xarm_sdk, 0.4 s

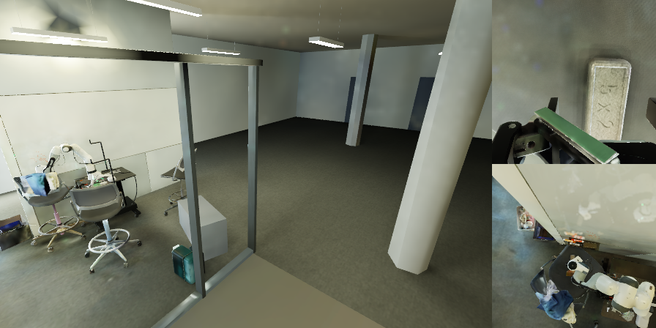R 585 -96 52, -1 0 -100, 98 21 -1, 84. Camera 822 4220 1611, -68 -65 -35, -69 72 0
arm.set_servo_cartesian([585.1, -95.6, 52.4, -179.2, -0.1, 102.1])
arm.set_gripper_position(850)

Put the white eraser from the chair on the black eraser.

arm.set_servo_cartesian([589.2, -95.9, 51.9, -179.7, -0.1, 101.2])
